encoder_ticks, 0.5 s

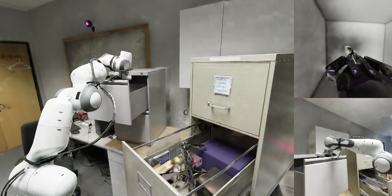R joints 16 26 -4 -55 16 87 94, 664 224 498, 4 27 -96, 98 17 9, 16. Camera -150 -576 768, 80 55 -25, 56 -83 -4
2225,2349,2006,1419,2230,3042,3115,16

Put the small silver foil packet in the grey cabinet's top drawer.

2219,2410,2004,1477,2211,2983,3134,0
